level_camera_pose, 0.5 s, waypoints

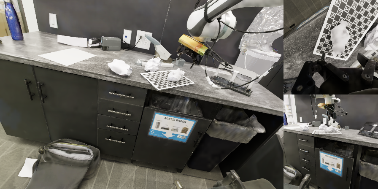R 297 231 782, -2 95 32, -80 -21 56, 88. Camera 358, 9 52 85, 98 -18 0
R574558446498595532420479556088

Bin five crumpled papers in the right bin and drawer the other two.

R574575453498594534420478556088
